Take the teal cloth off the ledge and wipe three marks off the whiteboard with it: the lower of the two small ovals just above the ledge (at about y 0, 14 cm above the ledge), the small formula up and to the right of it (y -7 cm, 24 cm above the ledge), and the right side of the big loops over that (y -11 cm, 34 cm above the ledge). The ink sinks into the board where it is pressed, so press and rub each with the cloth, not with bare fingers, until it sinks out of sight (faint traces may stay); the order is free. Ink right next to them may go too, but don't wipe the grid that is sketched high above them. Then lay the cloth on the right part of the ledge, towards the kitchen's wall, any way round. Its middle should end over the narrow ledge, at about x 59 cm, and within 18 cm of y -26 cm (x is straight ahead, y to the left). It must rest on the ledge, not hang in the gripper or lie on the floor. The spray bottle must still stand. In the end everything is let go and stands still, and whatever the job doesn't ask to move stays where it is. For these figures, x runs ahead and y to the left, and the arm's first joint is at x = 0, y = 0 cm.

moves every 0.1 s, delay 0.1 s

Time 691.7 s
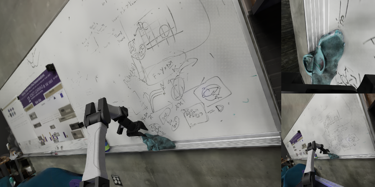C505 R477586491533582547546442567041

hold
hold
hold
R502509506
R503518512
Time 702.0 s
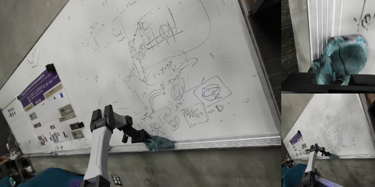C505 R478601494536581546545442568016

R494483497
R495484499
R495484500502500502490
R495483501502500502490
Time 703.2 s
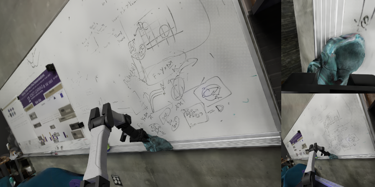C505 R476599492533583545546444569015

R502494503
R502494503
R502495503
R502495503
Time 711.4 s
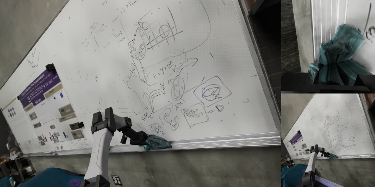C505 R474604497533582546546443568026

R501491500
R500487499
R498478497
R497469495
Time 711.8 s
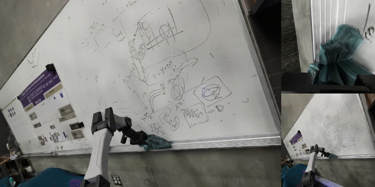C505 R474605497533583546546444569026

R498468497
R498467501503500499490
R499468502504500499490
R499470503505500499490
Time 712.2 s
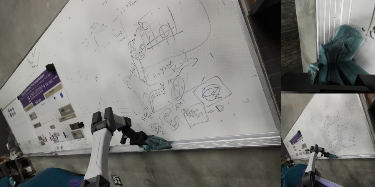C505 R474604495533584543546446570026

R499469504505500499490
R499470504505500499490
R499473503504500499490
R500483500
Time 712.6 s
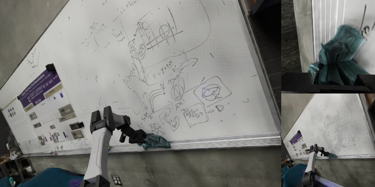C505 R474598497533582547546443568026

R500495498
R500505496
R500509495
R500508497
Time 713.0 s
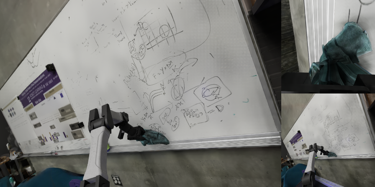C505 R474595497534581548546441567026

R500508497
R500507498
R500506498
R500505499
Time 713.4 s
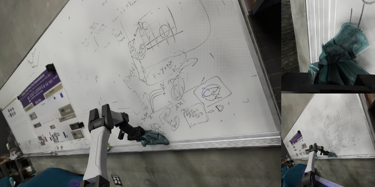C505 R474595496534581547546442567026

R500505499
R500505499
R500505499
R500504499
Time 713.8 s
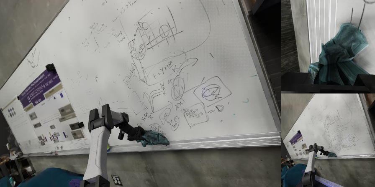C505 R474595496534582547546442568026

R500504500
R500504500
R500504500
R500504500
R500504500
R506483490501500499490
R511462480503500498490
R518439474506500497490
R517430491510500497490
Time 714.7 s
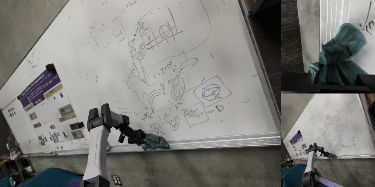C505 R473598488533585541546447571026

R522415495514500496490
R525418488512499495490
R529421478510498495490
R534421476509498495490
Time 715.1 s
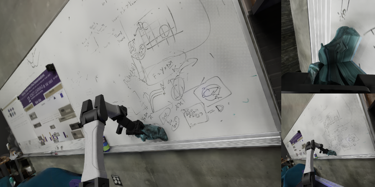C505 R480577484537579549545439565026

R537421475509498495490
R537423474509497495490
R536427474508496495490
R537431473508496495490
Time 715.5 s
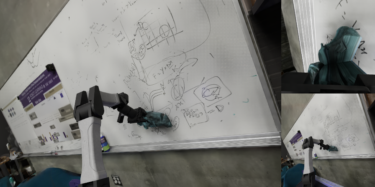C505 R493558475541574553544433560026

R539432474508495495490
R541432475508495495490
R542429476509495495490
R546425480510495495490
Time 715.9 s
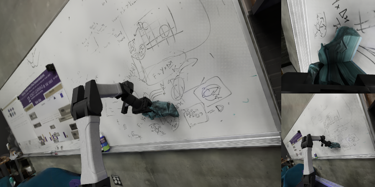C505 R507546465543573553543432559026

R530435489510494495490
R531435490510494494490
R531449491507494496490
R536454494507494496490
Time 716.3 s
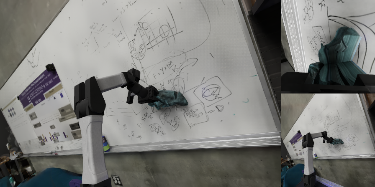C505 R519533460544570557542428556026

R543466494505495496490
R529484497502495498490
R526491494502494499490
R528490489503495498490
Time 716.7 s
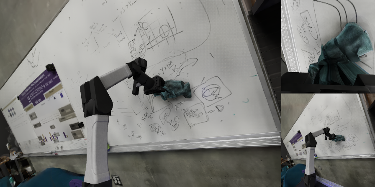C505 R531528456545568558541427554026

R526486489503495497490
R532485484503496497490
R533486483503495497490
R529487486503495497490
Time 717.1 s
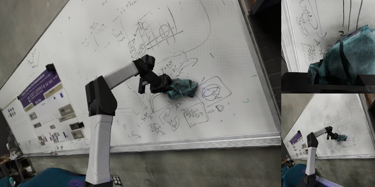C505 R541528450544568559541427554026

R530493485503495497490
R530498486503495497490
R524498490503495497490
R506503503503495497490
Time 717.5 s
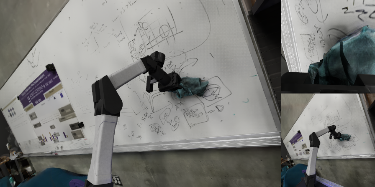C505 R551531443544568559542427554026

R487509515503495497490
R477512517502495499490
R467503520502496498490
R466489520505498495490
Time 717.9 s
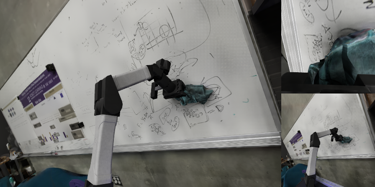C505 R548544447540571558542429557026

R470480516506499494490
R469482516505500495490
R469488516505500496490
R472489515505500497490
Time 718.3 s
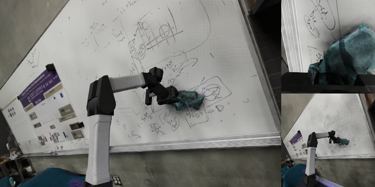C505 R539547454542569559539428557026

R470492516505500497490
R471493516505501497490
R474490514505501497490
R482497509505500497490
